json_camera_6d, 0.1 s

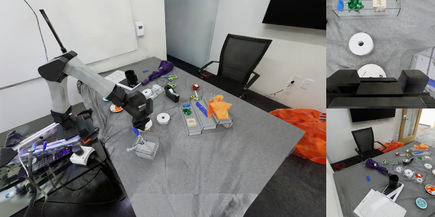R -119 107 754, 53 60 60, 7 68 -73, 39. Camera 610, -6 -74 -67
{"arm": {"position": [-0.119, 0.107, 0.754], "rotation": [0.844, -0.430, -0.321, 0.066, 0.677, -0.733], "gripper": 0.039}}

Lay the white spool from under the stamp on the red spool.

{"arm": {"position": [-0.111, 0.083, 0.732], "rotation": [0.799, -0.478, -0.364, 0.066, 0.673, -0.737], "gripper": 0.036}}
